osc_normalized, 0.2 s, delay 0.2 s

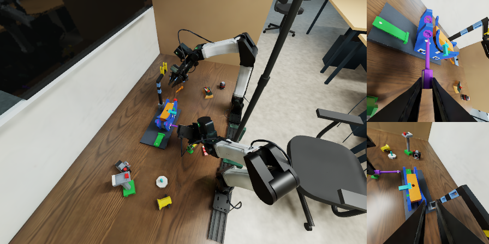R 398 -151 214, 41 76 -50, 91 -30 30, 19. L 247 42 106, 71 -49 -50, 0 -71 70, 19. Camera 117 508 782, 19 -59 -79, -95 -31 0

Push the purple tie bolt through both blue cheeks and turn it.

[0.000, 0.000, 0.000, 0.000, 0.000, 0.000, 0.58, 0.028, 0.009, 0.004, 0.000, 0.000, 0.000, 0.87]
